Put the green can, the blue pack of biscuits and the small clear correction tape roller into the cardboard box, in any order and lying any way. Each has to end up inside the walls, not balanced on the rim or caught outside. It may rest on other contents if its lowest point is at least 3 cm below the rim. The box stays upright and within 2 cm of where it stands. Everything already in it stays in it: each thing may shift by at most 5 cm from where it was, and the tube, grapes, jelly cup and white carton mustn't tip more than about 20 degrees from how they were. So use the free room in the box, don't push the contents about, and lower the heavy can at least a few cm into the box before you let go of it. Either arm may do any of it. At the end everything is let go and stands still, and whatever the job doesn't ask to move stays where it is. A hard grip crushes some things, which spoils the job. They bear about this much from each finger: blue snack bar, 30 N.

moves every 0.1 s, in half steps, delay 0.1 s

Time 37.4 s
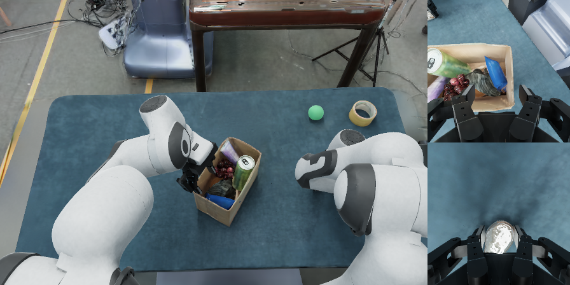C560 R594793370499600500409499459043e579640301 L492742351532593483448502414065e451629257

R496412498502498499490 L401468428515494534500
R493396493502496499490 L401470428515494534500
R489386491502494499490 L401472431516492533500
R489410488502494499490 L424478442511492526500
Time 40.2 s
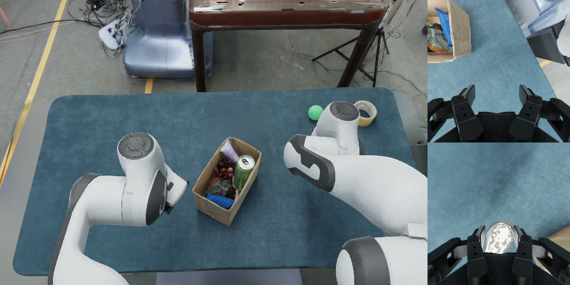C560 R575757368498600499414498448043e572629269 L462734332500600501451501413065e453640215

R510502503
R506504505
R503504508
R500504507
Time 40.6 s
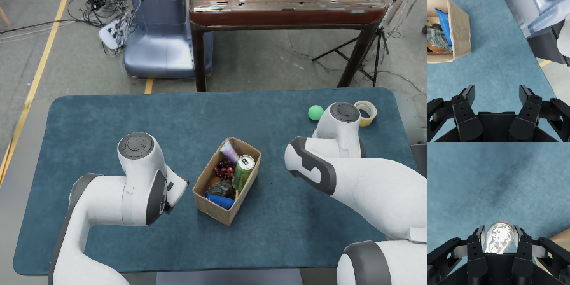C560 R577756367500600500414500448043e572629268 L462734332500600501451501413065e453640216

R499504506 L502498503
R498506504 L501498504
R500506503 L501496504
R500506503 L501496504
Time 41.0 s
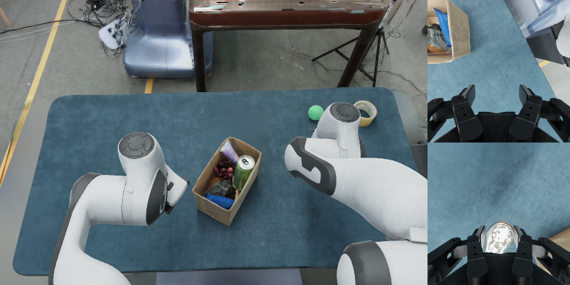C560 R576756367500600500415500448043e572629268 L462734332500600500451500413065e453640216

R500506503 L501496504
R500506503
R501506504
R501506504
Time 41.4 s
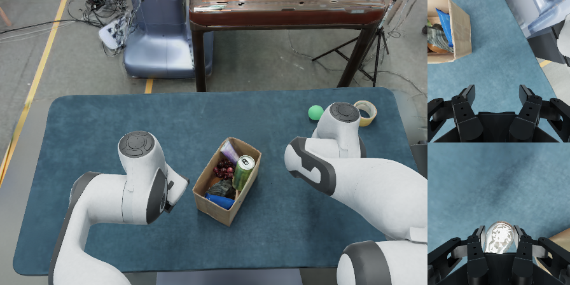C560 R576756367500600500415500448043e572629268 L462734332500600501451501413065e453640216

R500504503
hold
hold
R501498504
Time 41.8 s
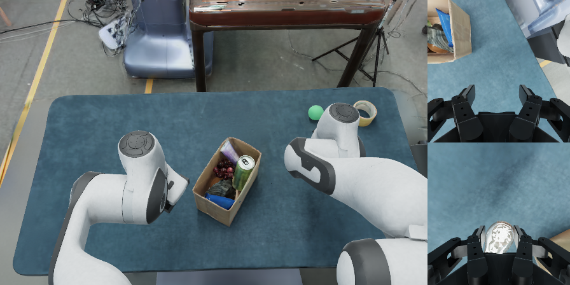C560 R576757367500600500415500448043e572629269 L462734332500600501450500413065e453640217

R501496504
R501496504
R470466499500496500490
R438436493500490500490
R411430485500488500490
R395430477500488500490
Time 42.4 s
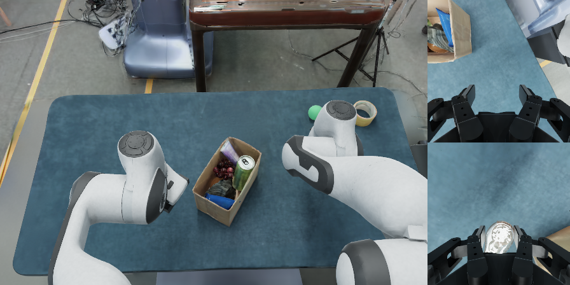C560 R573755369500600500416500446043e571629268 L462734332500600501451501413065e453640217

R395438470501488502490
R425454468500492503490
R427464467500494503490
R425470468498494504490
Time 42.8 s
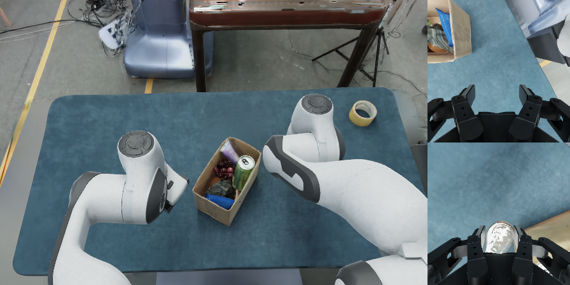C560 R559748368501600501420502441043e569629264 L462734332500600501451501413065e453640217

R409472467498492504490
R423474469498494504490
R418474468499494506490
R415474468497494507490
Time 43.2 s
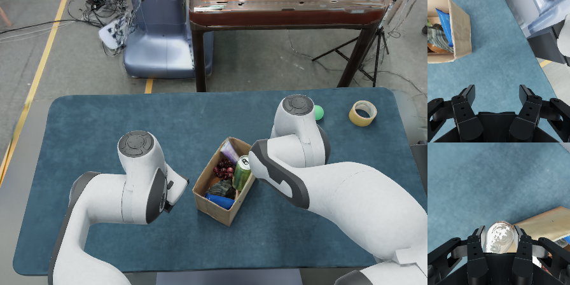C560 R548747366502600501422502437043e568629263 L462734332500600501450501413065e453640217

R407474466497494507490
R425476468496496505490
R421480468496494505490
R418484468496494505490
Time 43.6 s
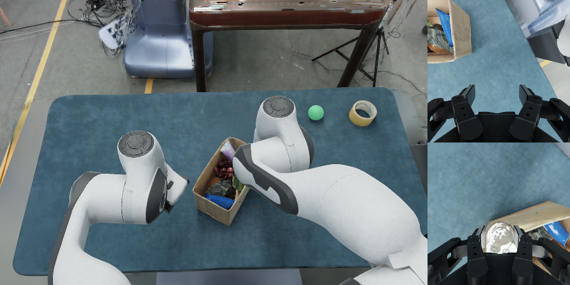C560 R536746364502600501425502434043e567629262 L462734332500600501450501413065e453640217

R406486469496494505490
R423490472496496505490
R417496474494494505490
R414502476494494505490
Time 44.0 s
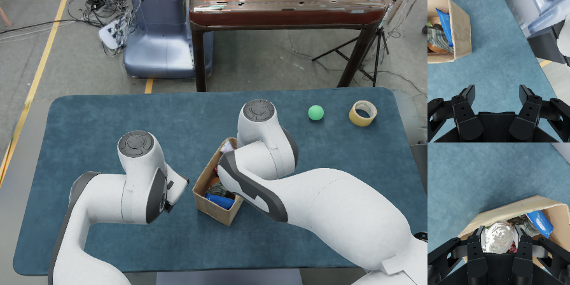C560 R525744362502600503428503431043e566629262 L462734332500600501450501413065e453640217

R404508476492492506490
R420508481492494506490
R428532483492496506490
R438552486494496505490
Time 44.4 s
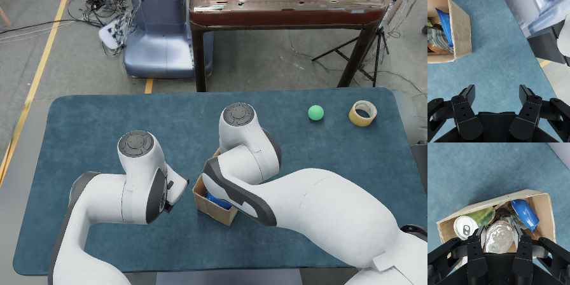C560 R514745360502600503431503428043e564629264 L462734332500600501450501413065e453640217

R445562488494496505490
R459568490495498504490
R476564495
R489556498
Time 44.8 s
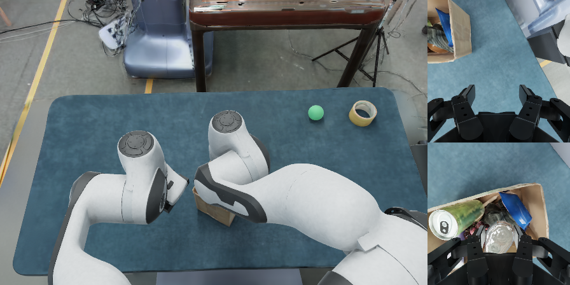C560 R507753358500600501432500427043e562630271 L462734332500600501450501413065e453640217

R497546500
R499534498
R502526496
R502522496
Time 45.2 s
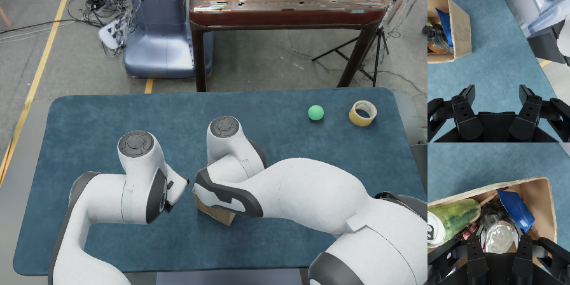C560 R506760358499600500432499427043e560631277 L462734332500600501450501413065e453640217

R504520495
R504520495
R505522494
R505522494
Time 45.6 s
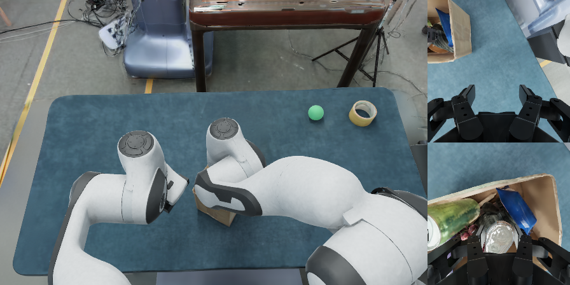C560 R505762359499600500432499427043e560632279 L462734332500600501450501413065e453640217

R507516493
R507510493
R507506493
R508504494
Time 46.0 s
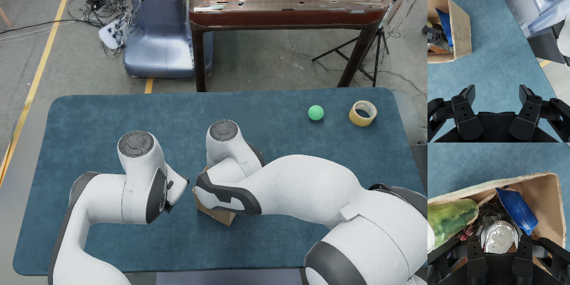C560 R505764359499600499432499427043e560632280 L462734332500600501450501413065e453640217

R508502494
R508502494
R506500495
R505498496
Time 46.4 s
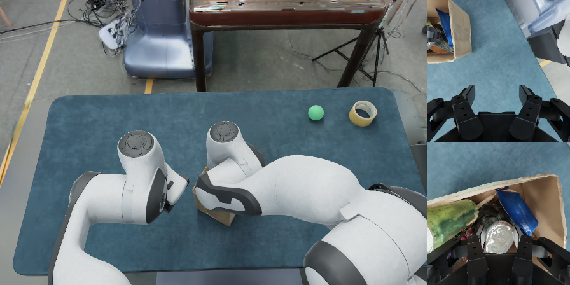C560 R506765358499600500432499427043e560632280 L462734332500600501450501413065e453640217

R503496498
R503494500
R502494499
R502494499
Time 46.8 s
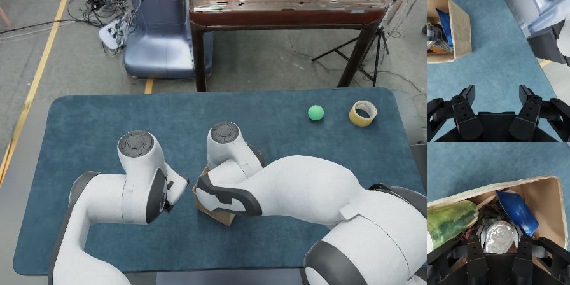C560 R506765358499600500432499427043e560632280 L462734332500600501450501413065e453640217

R502494499
R502494499
R502494499
R502494499
R502496499
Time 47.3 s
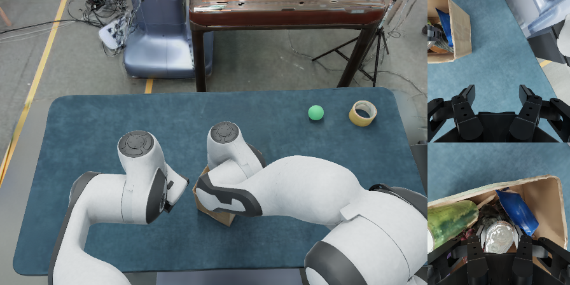C560 R506765358499600500432499427043e560632280 L462734332500600501450501413065e453640217

hold
hold
hold
hold
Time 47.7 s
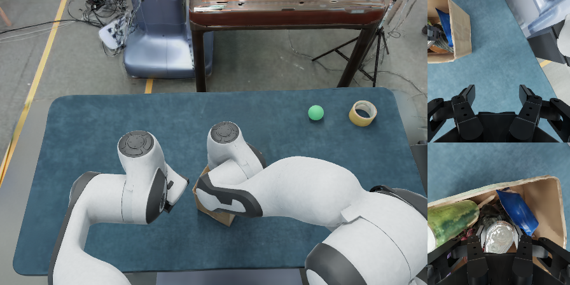C560 R506764358499600500432500427043e560632280 L462734332500600501450501413065e453640217

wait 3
R500500500500500500514
R500500500500500500511
R500500500500500500511
hold
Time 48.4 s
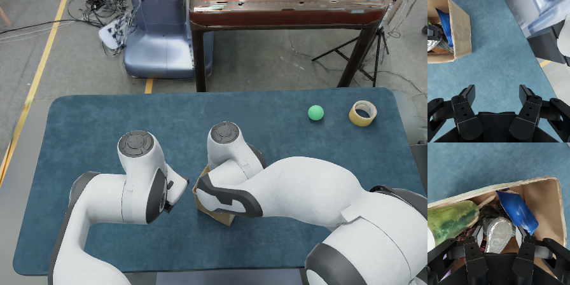C560 R506764358500600500432500427053e560632279 L462734332500600501450501413065e453640217

hold
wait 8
R498468501
R498436504
R507394500
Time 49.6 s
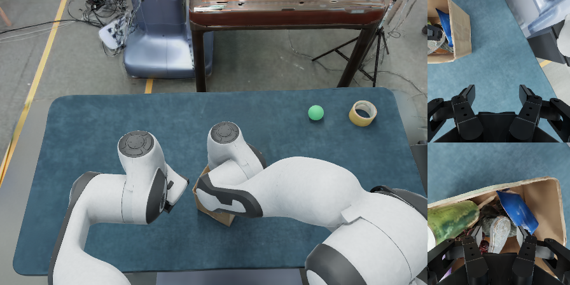C560 R506764358500600500432500427054e560632278 L462734332500600501450500413065e453640217

R512362496
R544360478
R575372463497498507500
R581408459497496507500
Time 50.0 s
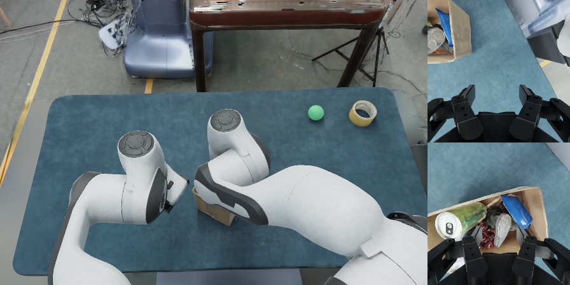C560 R510747357503600501431503428054e563630266 L462734332500600501450500413065e453640217

R572444460497496507500
R551472465497496507500
R532488469496496508500
R521494478494496509500
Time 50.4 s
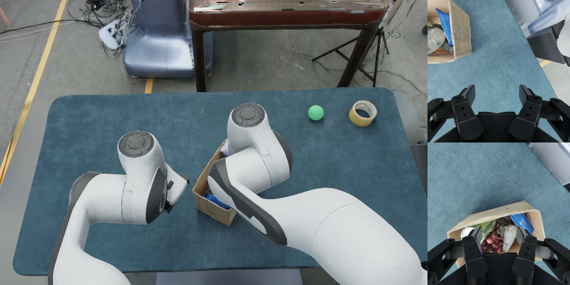C560 R522736353504600502431504428054e567629251 L462734332500600501450501413065e453640217

R513494483495498511500
R511492487495498511500
R509490489497496510500
R508488487497496510500
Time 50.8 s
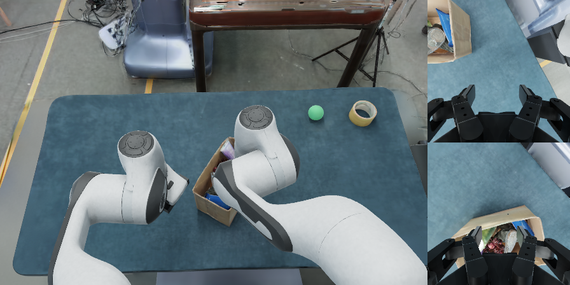C560 R525735351504600501431503428054e568630247 L462734332500600501450501413065e453640217

R509488486497496510500
R505490486497496510500
R500492490497496510500
R497494492497496510500
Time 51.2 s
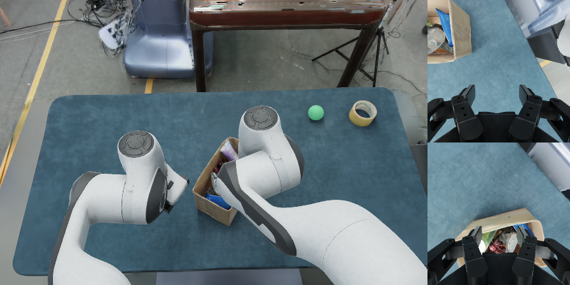C560 R527734350504600501431504428054e569630245 L462734332500600501450501413065e453640217

R494496495497496510500
R492498496495496511500
R492498496495496511500
R495498496496498508500
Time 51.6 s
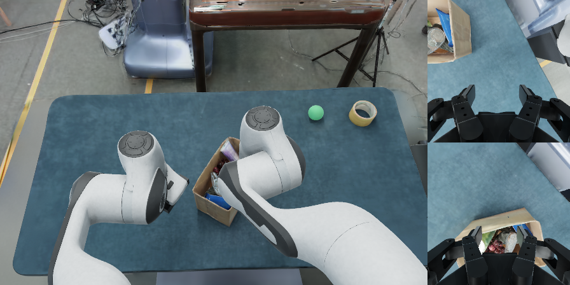C560 R527734349502600501431502427054e569630244 L462734332500600501450501413065e453640217

hold
hold
hold
hold
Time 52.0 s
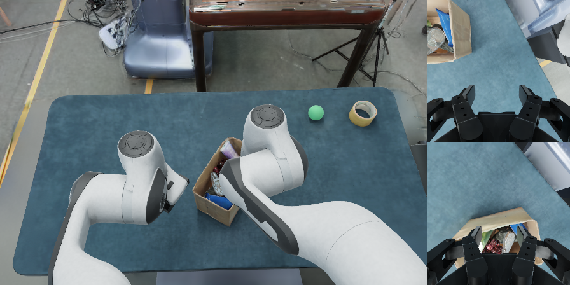C560 R527734349499600499432499427054e569630244 L462734332500600501450501413065e453640217

hold
hold
hold
hold
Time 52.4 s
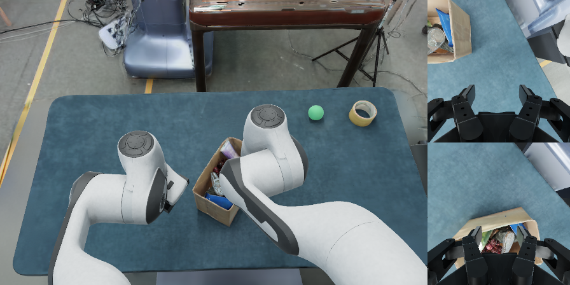C560 R527734349499600499432499427054e569630244 L462734332500600501450501413065e453640217

hold
hold
hold
hold
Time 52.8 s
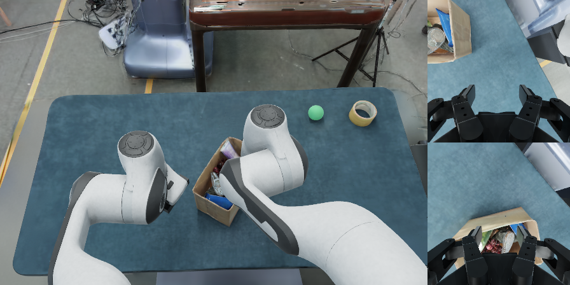C560 R527734349499600499432499427054e569630244 L462734332500600501450501413065e453640217

hold
hold
hold
hold
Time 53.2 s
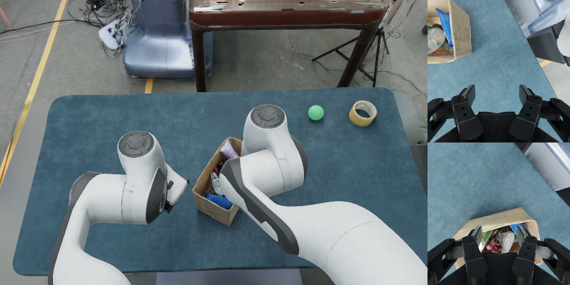C560 R527734349499600499432499427054e569630244 L462734332500600501450501413065e453640217

done
